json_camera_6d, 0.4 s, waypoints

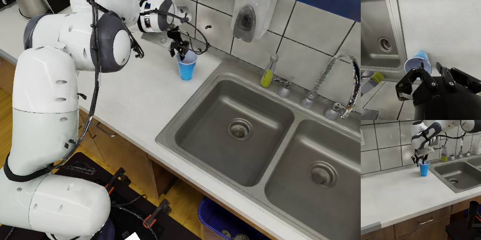R -11 -272 1149, 20 51 84, -81 -39 43, 46. Camera 1098, 0 -56 -83
{"arm": {"position": [-0.011, -0.272, 1.149], "rotation": [-0.552, 0.761, -0.340, -0.810, -0.395, 0.433], "gripper": 0.046}}

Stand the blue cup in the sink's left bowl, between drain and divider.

{"arm": {"position": [-0.007, -0.276, 1.164], "rotation": [-0.552, 0.771, -0.318, -0.811, -0.408, 0.419], "gripper": 0.006}}
